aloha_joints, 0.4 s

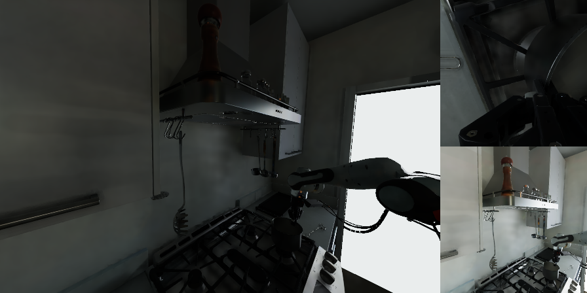R joints -15 17 -3 -100 14 112 -27, 605 -139 139, -2 21 -98, -5 98 21, 8. Camera 94 637 677, 89 -45 -9, -45 -89 2
[-0.255, 0.303, -0.052, -1.739, 0.236, 1.959, -0.468, 0.09]

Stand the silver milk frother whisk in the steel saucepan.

[-0.257, 0.304, -0.051, -1.752, 0.247, 1.991, -0.487, 0.42]
